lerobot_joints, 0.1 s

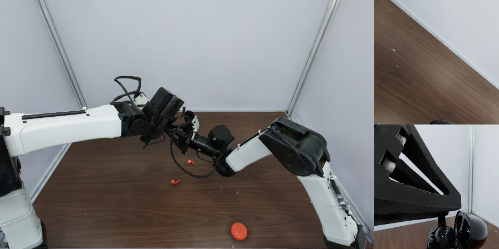R joints 47 130 69 76 -22 7, 356 69 201, 34 91 24, 94 -35 -1, 20. L joints -55 102 87 -31 -47 -75, 368 95 246, 87 3 -49, 33 -77 54, 14. Camera -169 2 654, 77 0 -63, 0 -100 0
{"right_j1.pos": 46.5, "right_j2.pos": 130.3, "right_j3.pos": 69.4, "right_j4.pos": 75.8, "right_j5.pos": -21.8, "right_j6.pos": 7.0, "right_grip.pos": 21, "left_j1.pos": -54.6, "left_j2.pos": 101.9, "left_j3.pos": 87.3, "left_j4.pos": -30.5, "left_j5.pos": -46.8, "left_j6.pos": -74.7, "left_grip.pos": 15}

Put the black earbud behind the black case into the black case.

{"right_j1.pos": 46.5, "right_j2.pos": 130.3, "right_j3.pos": 69.4, "right_j4.pos": 75.8, "right_j5.pos": -21.8, "right_j6.pos": 7.0, "right_grip.pos": 8, "left_j1.pos": -54.6, "left_j2.pos": 102.5, "left_j3.pos": 86.9, "left_j4.pos": -30.0, "left_j5.pos": -46.4, "left_j6.pos": -74.4, "left_grip.pos": 12}
